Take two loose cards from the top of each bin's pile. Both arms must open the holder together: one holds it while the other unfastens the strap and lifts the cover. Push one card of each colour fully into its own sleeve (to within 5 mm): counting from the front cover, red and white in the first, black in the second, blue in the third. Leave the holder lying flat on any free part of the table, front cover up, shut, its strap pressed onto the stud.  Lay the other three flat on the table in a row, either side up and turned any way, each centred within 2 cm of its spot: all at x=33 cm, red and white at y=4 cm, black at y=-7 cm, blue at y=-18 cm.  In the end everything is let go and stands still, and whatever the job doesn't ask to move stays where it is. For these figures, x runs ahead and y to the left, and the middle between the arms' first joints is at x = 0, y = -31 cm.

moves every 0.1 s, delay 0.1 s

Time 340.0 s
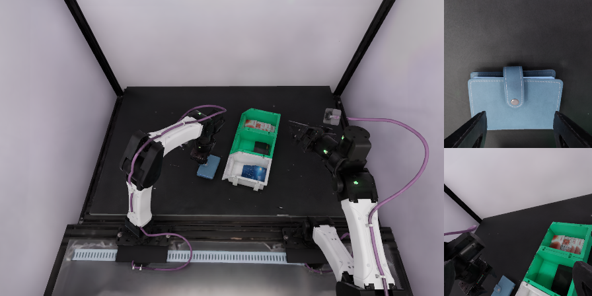C559 R555651364452524585579553530087 L476723375494600502534500594050

L499526496498501502492
L498525495497501502495
L498523495497501502500
L497522495497501502500
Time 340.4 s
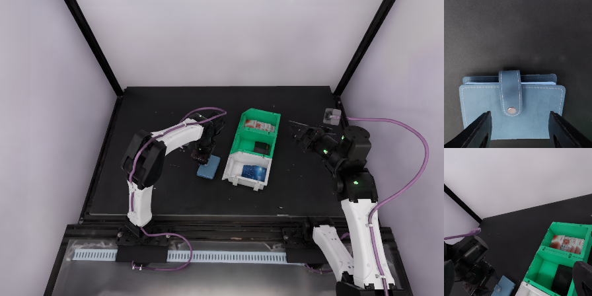C559 R555651364452524585579553530087 L476726376495600503534499594043

L497522494497501502500
L496523493497501502500
L496522493497501502500
L496519493497501502500
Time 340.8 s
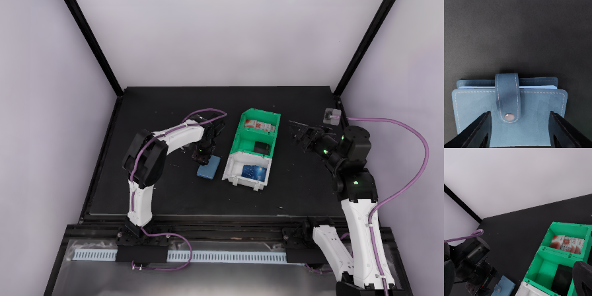C559 R555651364452524585579553530087 L476729376495600503534499594043

L497516494497501502500
L496514494497501502500
L496514493497501503500
L496513493497501502500
